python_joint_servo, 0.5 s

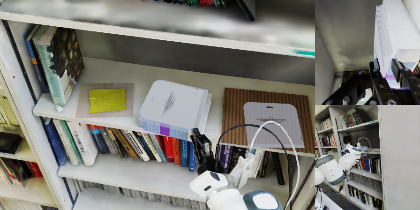R joints 87 -77 -81 -117 -145 176 -17, 666 -45 504, 94 35 0, 0 1 -100, 23. Camera -5 -4 1354, 68 7 -73, 9 -100 -1
arm.servo_j([1.513, -1.342, -1.407, -2.037, -2.535, 3.072, -0.297])
arm.gripper.move(0.023)

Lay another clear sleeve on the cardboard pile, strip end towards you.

arm.servo_j([1.508, -1.338, -1.402, -2.042, -2.534, 3.067, -0.297])
arm.gripper.move(0.024)
